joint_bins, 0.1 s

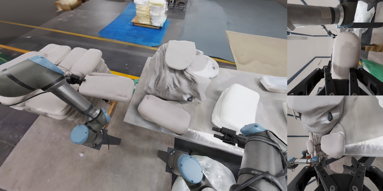R joints -135 -78 -126 -96 136 -38, 230 -498 222, 28 74 -61, -22 -58 -79, 88. L joints -25 -120 -90 -151 60 270, 377 526 255, 6 -100 0, 0 0 -100, 50. Camera 37 -77 848, 49 13 -86, 25 -97 0

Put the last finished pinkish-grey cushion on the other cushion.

128 128 128 128 128 128 255 118 131 122 131 125 128 28
